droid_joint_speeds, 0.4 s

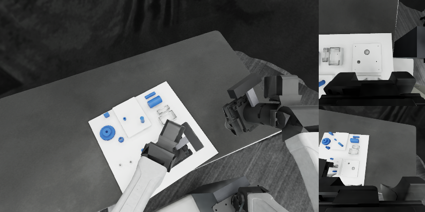R joints -23 67 65 -59 -18 -29, 239 -316 173, 54 11 -83, 18 -98 -1, 59. L joints -52 111 81 -37 12 30, 247 -87 44, 6 -42 -90, -99 -10 -2, 34. Camera 147 0 762, 38 -18 -91, -43 -90 0

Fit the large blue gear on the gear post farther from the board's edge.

[0.00, 0.00, 0.00, 0.00, 0.00, 0.00, 0.20, 0.31, -0.02, 0.03, -0.01, -0.07, -0.23, 0.52]
